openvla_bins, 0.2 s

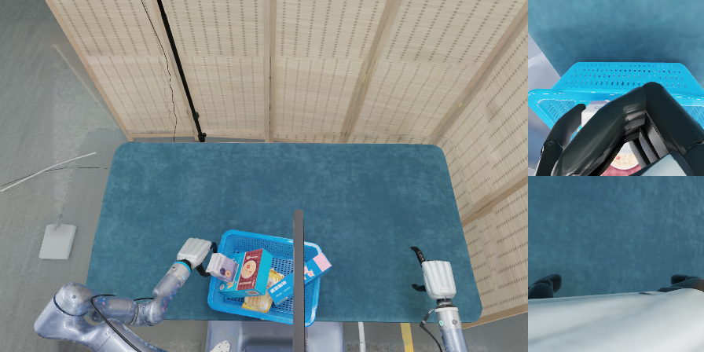R 469 283 1084, -35 -3 94, -6 -100 -5, 106, tips -12 68 138, -18 161 138, -24 80 86, -35 82 68, -53 81 63. L -174 287 1139, 45 59 67, 25 -80 54, 61, tips 4 85 127, 19 137 143, 23 76 89, 35 81 71, 51 82 61. Camera 1273, -1 -47 -88

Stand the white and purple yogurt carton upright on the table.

128 128 128 128 128 128 255 128 128 128 128 128 128 128 128 128 128 128 128 128 128 128 129 127 127 128 128 128 43 128 128 128 128 128 128 128 128 128 128 128 128 128 128 128
